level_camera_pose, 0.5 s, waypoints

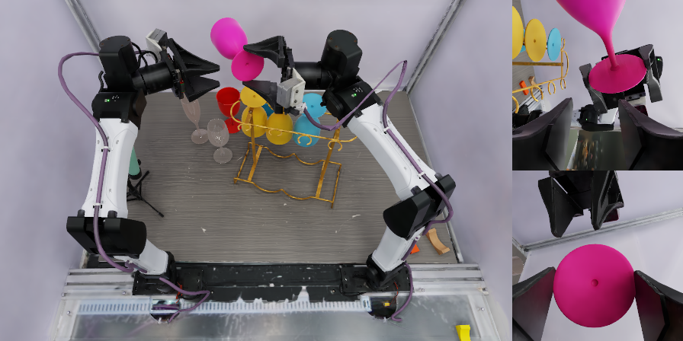R -26 472 527, -100 -4 -1, 4 -96 28, 75. L -108 490 525, 87 11 47, 13 -99 -3, 45. Camera 965, -2 87 50, 100 2 0
R493618382400496499504404528075 L473622381587511547513401497045

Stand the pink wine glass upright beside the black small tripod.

R489617379400494495505402520034 L475619385592506538501401513045
